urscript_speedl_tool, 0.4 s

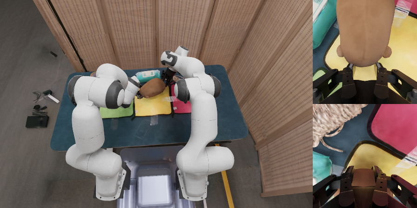R 54 1099 856, -39 89 -23, 51 0 -86, 40. L -131 1091 746, 40 88 26, 52 1 -85, 40. Camera 1149, -1 86 52, 100 1 0

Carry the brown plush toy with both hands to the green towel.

speedl(in_tool([-0.033, 0.000, -0.061, 0.00, 0.00, 0.00]), a=5) # right
rq_move(134) # right
speedl(in_tool([0.033, 0.000, -0.062, 0.00, 0.00, 0.00]), a=5) # left
rq_move(136) # left
